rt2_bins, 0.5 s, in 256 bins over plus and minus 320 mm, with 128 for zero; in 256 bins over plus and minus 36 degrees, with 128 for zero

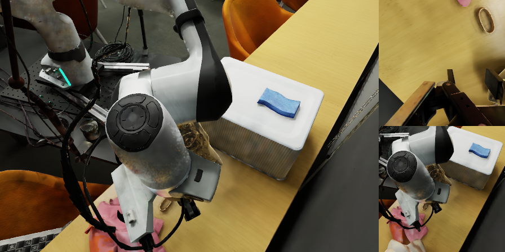R 589 -356 138, 12 16 -98, -71 71 3, 45. Camera 665 -552 683, -21 58 -79, 94 33 0

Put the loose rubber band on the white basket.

0 112 134 118 124 129 153 122
